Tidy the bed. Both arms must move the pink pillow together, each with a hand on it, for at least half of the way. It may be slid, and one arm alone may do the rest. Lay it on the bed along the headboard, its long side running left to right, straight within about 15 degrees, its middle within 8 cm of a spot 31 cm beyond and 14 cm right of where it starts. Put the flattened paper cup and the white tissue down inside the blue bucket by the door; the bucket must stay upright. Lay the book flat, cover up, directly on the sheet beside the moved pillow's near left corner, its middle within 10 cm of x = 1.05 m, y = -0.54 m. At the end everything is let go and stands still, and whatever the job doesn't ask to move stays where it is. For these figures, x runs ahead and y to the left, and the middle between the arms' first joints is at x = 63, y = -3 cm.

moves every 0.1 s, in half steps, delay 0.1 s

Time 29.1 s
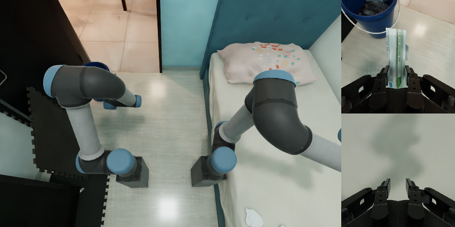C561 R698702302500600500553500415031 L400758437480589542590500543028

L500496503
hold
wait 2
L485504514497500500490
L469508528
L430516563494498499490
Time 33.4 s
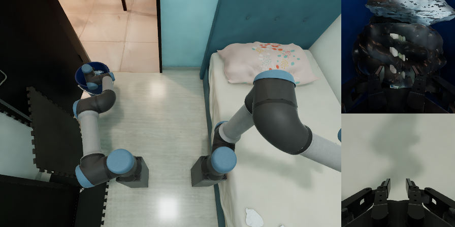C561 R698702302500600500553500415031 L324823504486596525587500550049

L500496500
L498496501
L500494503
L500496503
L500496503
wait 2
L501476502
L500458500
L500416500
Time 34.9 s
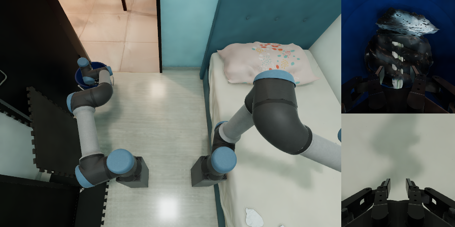C561 R698702302500600500553500415031 L324803504486596525587500550049

L567326440504502502500
L590338420508502504500
L620366393509502506500
L641390372510502507500
L661416355512504506500
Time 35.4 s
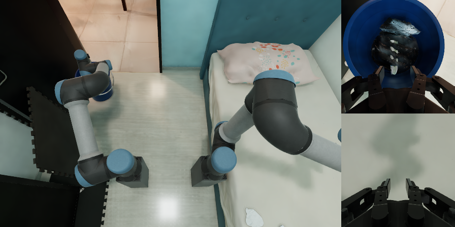C561 R698702302500600500553500415031 L335777496484595528587500549049

L673436343512504506500
L679448339512504506500
L681456335513504508500
L676460338512504506500
L671464342512504506500
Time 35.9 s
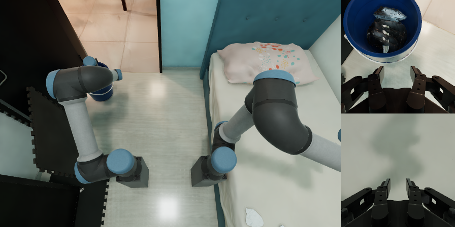C561 R698702302500600500553500415031 L360767474482592535588500548049

L643470368509504506500
L616476391508502504500
L577486425
L547494452
L527498472
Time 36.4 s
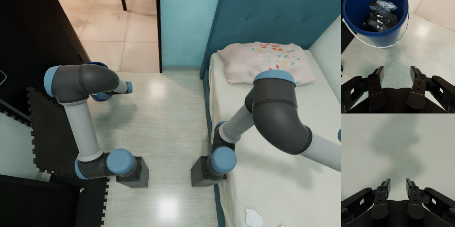C561 R698702302500600500553500415031 L380762456480589540589500546049

L514502485
L507502490
L504504495
L500504497
hold
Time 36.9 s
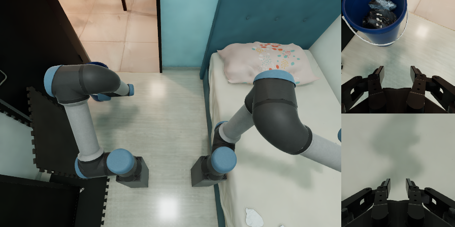C561 R698702302500600500553500415031 L383761453479589540589499546049

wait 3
L513498488
L531494474
L570484437
L606474408503502500500
L641466377
L662460356
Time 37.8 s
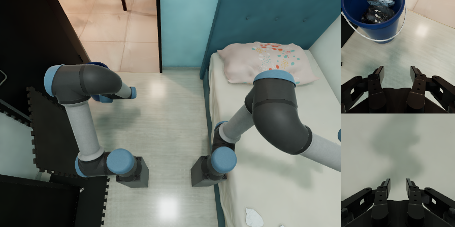C561 R698702302500600500553500415031 L390760447480589540589500546049

L675456344500500500500
L682454336499498498500
L684454332495498496500
L685454329492498496500
L686456328488496494500
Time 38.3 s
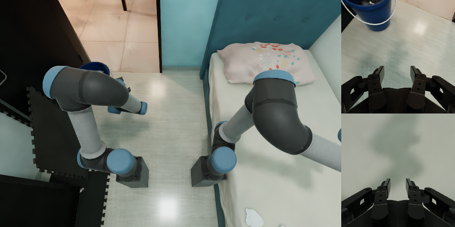C561 R698702302500600500553500415031 L416754425480590540589499546049

L685458327487496492500
L685458327483496490500
L684458325482494489500
L682458326478494487500
L681460325475494486500
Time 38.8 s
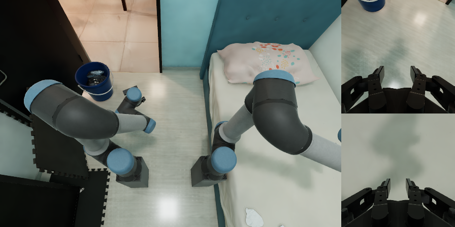C561 R698702302500600500553500415031 L446747399484593532588499548049

L680460323474492485500
L677460320472492486500
L673462313472492486500
L669462309473492488500
L663462303476492488500
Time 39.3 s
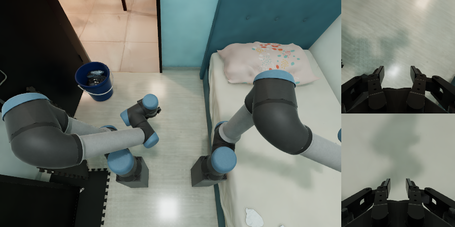C561 R698702302500600500553500415031 L473741373490598519586498551049

L657462300478492487500
L650464293479492488500
L642466286482492489500
L632468279483494490500
L623470273486494491500
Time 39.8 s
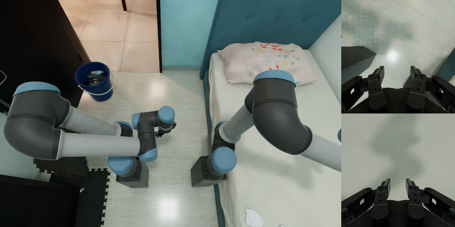C561 R698702302500600500553500415031 L497736343496600507583499555049

L610474266488494494500
L599478261491494494500
L585482257492494496500
L576486251495494496500
L580490253496496498500
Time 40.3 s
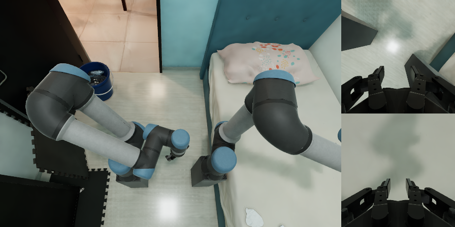C561 R698702302500600500553500415031 L514733309500600501582500558049

L588492257497496500500
L609494269
L630498280500496500500
L657502300500494500500
L677504315
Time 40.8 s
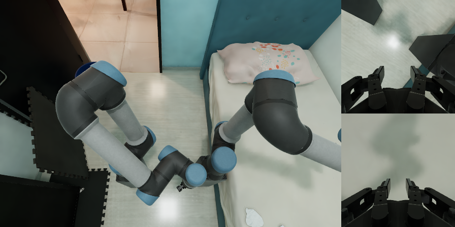C561 R698702302500600500553500415031 L529731274500600500580500559049

L697508340
L712510356499496498500
L726512378
L735512394499496498500
L743512414
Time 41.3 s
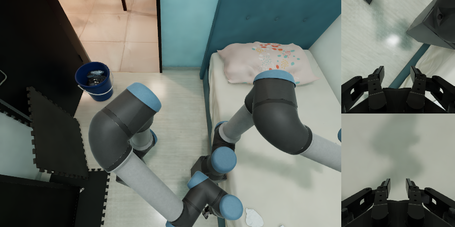C561 R698702302500600500553500415031 L558732250500600500579500561049

L748514427500496500500
L750514440
L753516451500496500500
L746516461
L740516468500496500500
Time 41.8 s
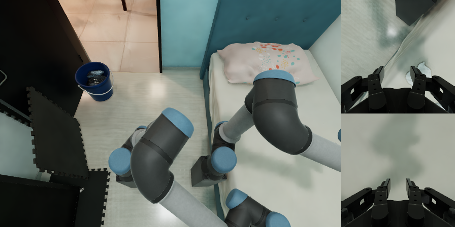C561 R698702302500600500553500415031 L595734238500600500578500563049

L702514476
L664512482
L610508490
L566506495
L536504498
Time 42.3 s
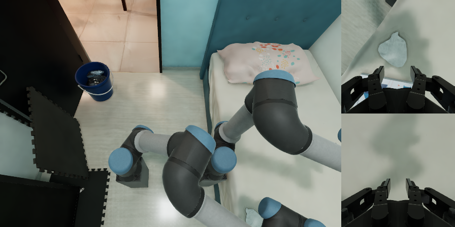C561 R698702302500600500553500415031 L624735234500600500577500564049

L518504501
L508502501
L504502502
hold
hold
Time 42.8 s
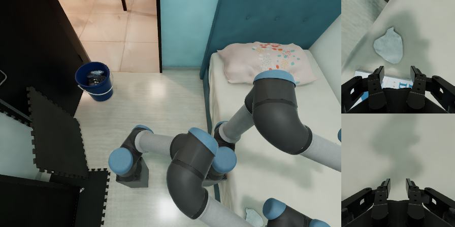C561 R698702302500600500553500415031 L627735234500600500577500564049

hold
L495516506
L490532513
L481560522
L473586528
L473596528
L475602526501502502500
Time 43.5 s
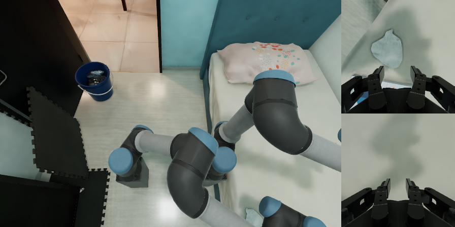C561 R698702302500600500553500415031 L626741236500600500577500564049

L480592520
L485580514
L489556508
L492538506
L495522504
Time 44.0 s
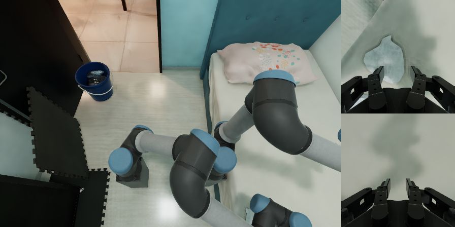C561 R698702302500600500553500415031 L623754239500600500577500563049

L495514504
L497510502500500500460
L496508501500500500460
L496508501500500500460
L496504501500500500460
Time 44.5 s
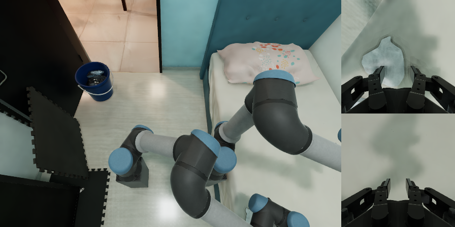C561 R698702302500600500553500415031 L623756239500600500577500563041

L497502500500500500466
L498500501500500500479
L497502500500500500490
L497502500500500500491
L497500500500500500491
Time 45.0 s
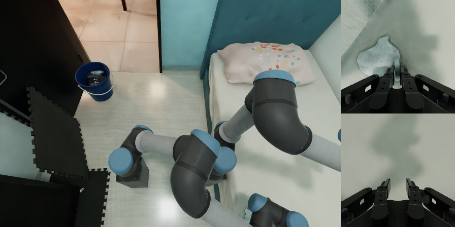C561 R698702302500600500553500415031 L623756239500600500577500563009

hold
L497478500
L497456500
L468424501
L442396503
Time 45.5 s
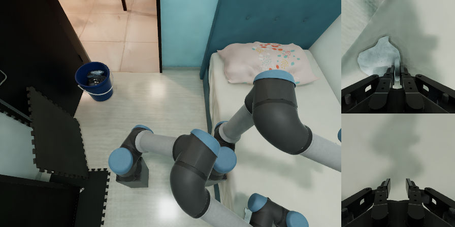C561 R698702302500600500553500415031 L622755240500600500577500563009

L396388505
L360392507500502500491
L326410511
L302424513
L282440513499504498491
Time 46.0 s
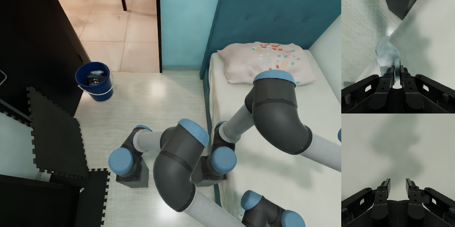C561 R698702302500600500553500415031 L606741241499600500578500563009

L269452515
L260462522
L254468529499504498491
L256474550
L259478568
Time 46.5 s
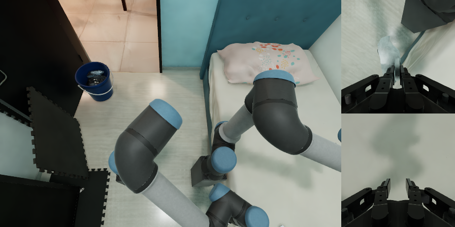C561 R698702302500600500553500415031 L572735244500600501579500562009

L270482597499504498491
L283484620
L305488651499506498491
L325490673
L352496696
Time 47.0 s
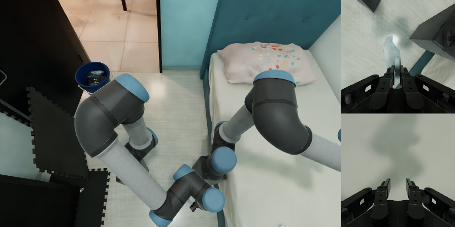C561 R698702302500600500553500415031 L538732260500600500580500560009

L372498713499506498491
L396502725
L412504736
L418506738501504502491
L417508739504504502491
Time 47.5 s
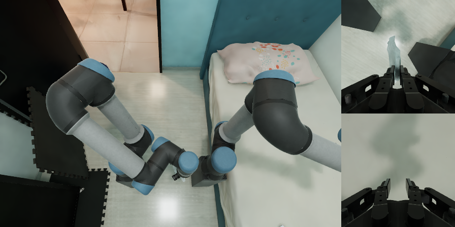C561 R698702302500600500553500415031 L520732292500600500581500558009

L407510737505506504491
L400514734508506504491
L387516729512506506491
L376520725513506508491
L363524717516506508491
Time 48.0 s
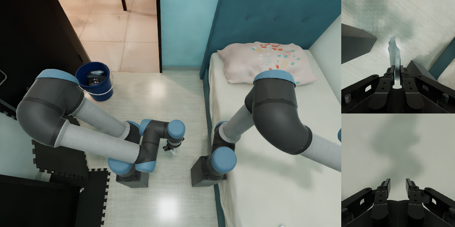C561 R698702302500600500553500415031 L506734328498600504583500556009

L355526711518506511491
L344530702521508512491
L335532696522508513491
L326534688524508515491
L319536683526508515491
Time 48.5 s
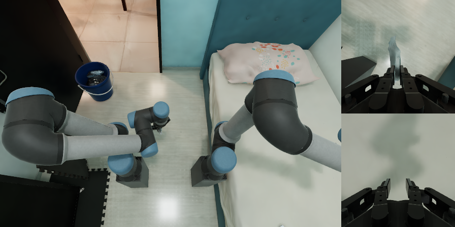C561 R698702302500600500553500415031 L485739360493599514585499553009

L312538676528508517491
L308540671529508518491
L305540666528506517491
L303540665526506515491
L302540663524506515491
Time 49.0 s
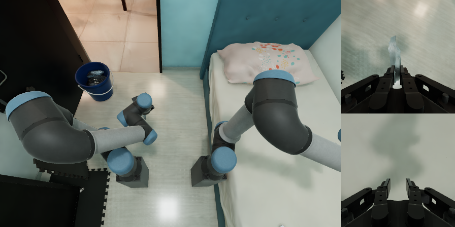C561 R698702302500600500553500415031 L457745387486595528587499549009

L302540663522504513491
L302540666518504511491
L303542667517504510491
L303542667513502508491
L303542667511502504491
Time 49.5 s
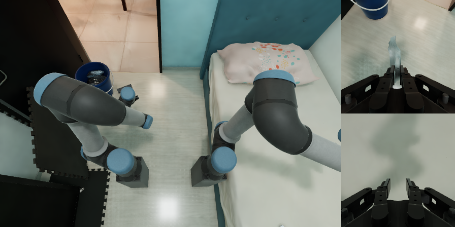C561 R698702302500600500553500415031 L428752411481591537589500546009

L308542664508502504491
L313540660
L343532635
L371526611502500499491
L412514576
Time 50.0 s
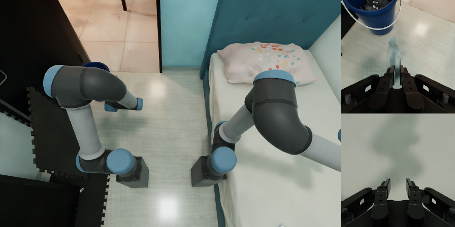C561 R698702302500600500553500415031 L401758434479589541589500546009

L447508550
L472502529
L488498517
L494496512
L499496508
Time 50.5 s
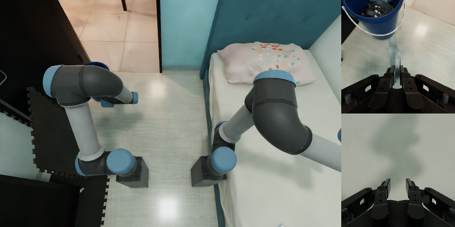C561 R698702302500600500553500415031 L392760441480589540589499546009

L500496507
L501496504
hold
hold
hold
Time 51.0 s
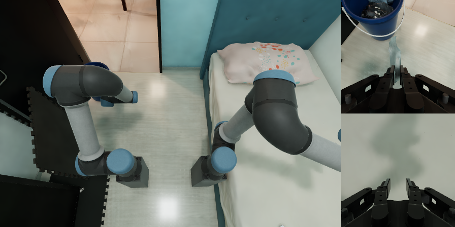C561 R698702302500600500553500415031 L392760442480589541589499546009

hold
R490502483497502500500 L484504512
R478504467 L468508527497498500491
R448506427496504501500 L430516560494498499491
R421508391494504502500 L396526588492498496491
R399512358492506503500 L363534615489498496491
R382514336491506504500 L341540631488496494491
R371518321491506504500 L327542642488496494491
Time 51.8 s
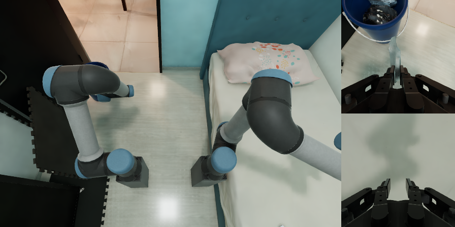C561 R690703291499600498552499414031 L381762452481590538588499547009

R365520316491506504500 L319544648487496492491
R363524313491506504500 L317548649487496492491
R360526313491506504500 L319552648487496492491
R361530311492506503506 L328566641488496494491
R360532313492504503506 L339580635488498494491
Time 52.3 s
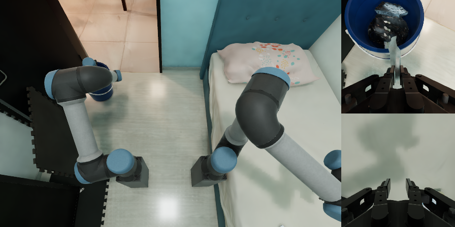C561 R671706263496600493549496413031 L355769475483593532587499549009

R361534311494504502510 L357600622489498496491
R360538313494504502510 L374616612491498494491
R360540313495504504509 L396632595492498496491
R360544313495502504509 L414642582495498496491
R361548314497502502511 L435648566
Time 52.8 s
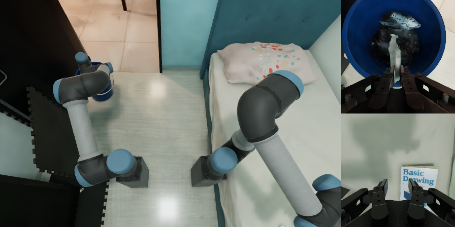C561 R650712234495599490547494412040 L334783494485595527587500550009

R361552314497502502511 L448652554
R366554321498502501513 L461654544
R371556327500500500512 L469654538
R392550356500500500509 L476636531
R411540381500500500508 L481620524
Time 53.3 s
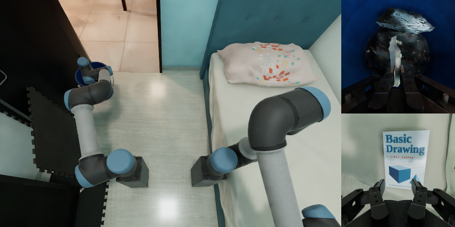C561 R631719207494599489546493412054 L326805503486596526587499550009

R440526420 L486586515
R464516449 L493556508
R481508472 L497534502
R491504484 L499520498
R496502491 L499514498498500501540
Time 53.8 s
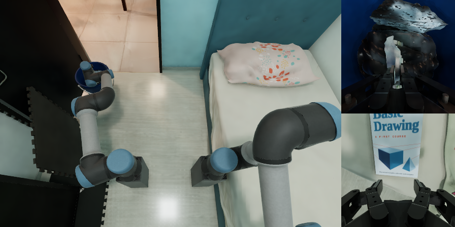C561 R622723195494599489546493412060 L324816506486596526587499550009

R498500494 L499512498498500501540
L499510498498500501540
L499506498500500500540
L500504500500500500528
L500500500500500500514
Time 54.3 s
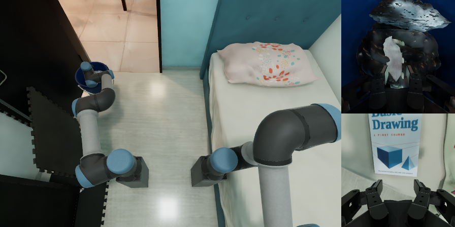C561 R621724194494599489546493412060 L324818505485596525587500550041

hold
hold
hold
hold
hold
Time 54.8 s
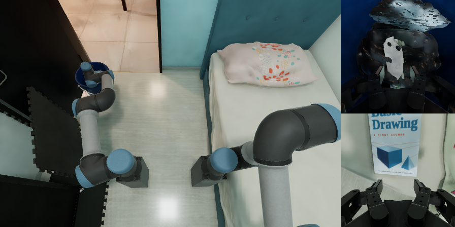C561 R621723194494599489546493412060 L324818505485596525587500550049

hold
hold
hold
hold
hold
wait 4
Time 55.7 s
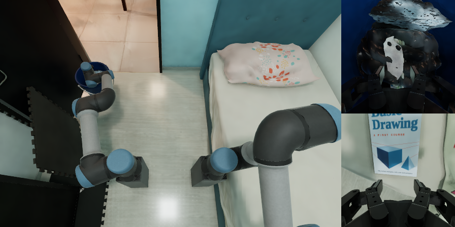C561 R621723194494599489546493412060 L324818505486596525587500550049

hold
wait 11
R490516493496500501500 L504480495
R479530486493500500500 L507460490
R462560473487502502500 L513418480
R447586462484502502500 L518382471
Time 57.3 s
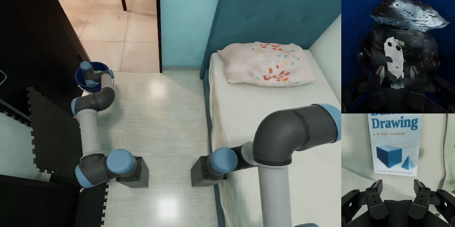C561 R621725194494599487546492412060 L324816505485596525587500550049

R443604460482502503500 L524352462500500500512
R444614462482502503500 L528332457500500500512
R456614471487502502500 L531322454500500500527
R465612476488502501500 L532320453500500500526
R476602485493500500500 L529342458500500500524
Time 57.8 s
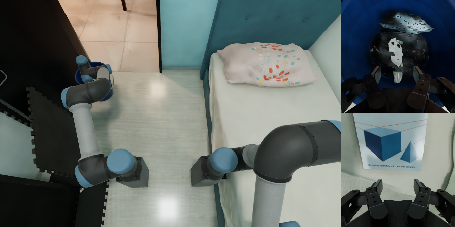C561 R614739188493598479546485412060 L327794500485596525586500550062

R484590492 L524366465500500500522
R489566496 L518408477500502500510
R493544498 L514442485500502500508
R496526498 L510470493
R497514500 L508486497
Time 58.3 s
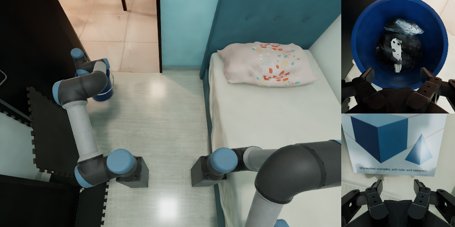C561 R611751187493597476546482413060 L329776495485596526587500550085

R497508500 L506494498
R497504500 L507498500
L506500501
L506502501
L503502500
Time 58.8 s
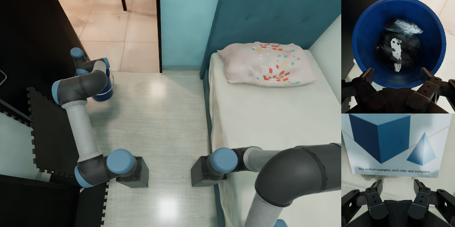C561 R611752187493597477546482413060 L330774495485596526587500550085

hold
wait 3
R511498504
R519498508
R532498513
R542498519
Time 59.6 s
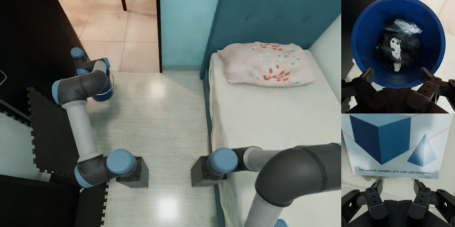C561 R612753187493597477546483413060 L330775495485596525587500550085

R556498521500496500500
R568498521500492500500
R586498518502482499500
R602498516500472497500
R622500516502458496500
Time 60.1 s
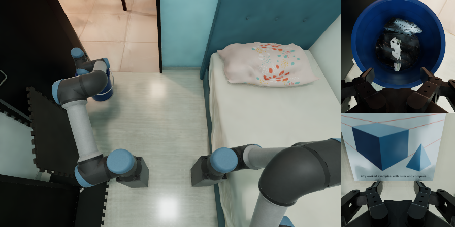C561 R620752190494597477549483414060 L330775495485596525587500550085

R640500517502446496500
R659502529504434495500
R673502541505426496500
R677502560506422495500
R680502577506420495500
